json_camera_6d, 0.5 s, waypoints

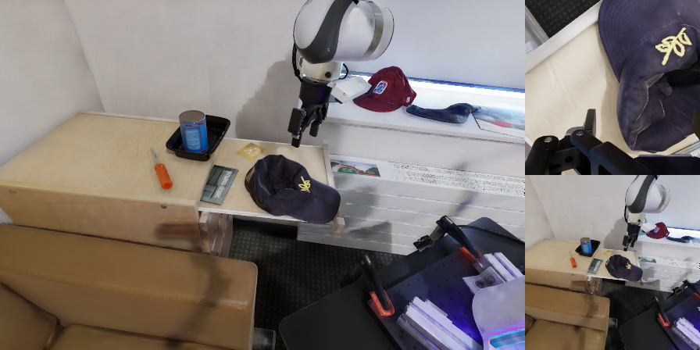R 113 -91 689, -9 81 58, -63 40 -66, 89. Camera 478, 6 -75 -66
{"arm": {"position": [0.113, -0.091, 0.689], "rotation": [0.770, 0.429, -0.472, -0.631, 0.404, -0.662], "gripper": 0.089}}

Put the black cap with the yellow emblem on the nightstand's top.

{"arm": {"position": [0.102, -0.085, 0.706], "rotation": [0.796, 0.429, -0.426, -0.592, 0.411, -0.693], "gripper": 0.089}}
